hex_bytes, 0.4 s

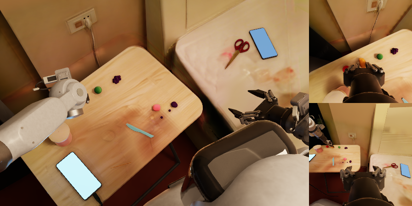R 261 896 448, -55 57 61, 74 -1 67, 90. L -274 1050 518, -13 91 40, 95 0 30, 25. Camera 1187, 0 90 44, 100 0 0

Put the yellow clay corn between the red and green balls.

8008008008008008000008097FE7F48007F87FE70B
